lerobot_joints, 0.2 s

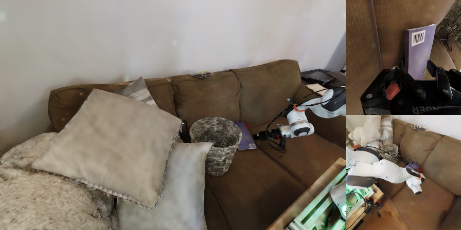R joints -54 95 7 -57 63 114 -89, 533 -310 49, 61 66 -44, -10 62 78, 61. Camera 79 707 864, 69 -45 -57, -52 -85 5
{"j1.pos": -54.1, "j2.pos": 94.6, "j3.pos": 7.2, "j4.pos": -57.4, "j5.pos": 63.4, "j6.pos": 113.5, "j7.pos": -89.0, "grip.pos": 68}

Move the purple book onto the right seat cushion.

{"j1.pos": -51.6, "j2.pos": 97.1, "j3.pos": 7.9, "j4.pos": -54.5, "j5.pos": 63.9, "j6.pos": 116.4, "j7.pos": -88.8, "grip.pos": 69}
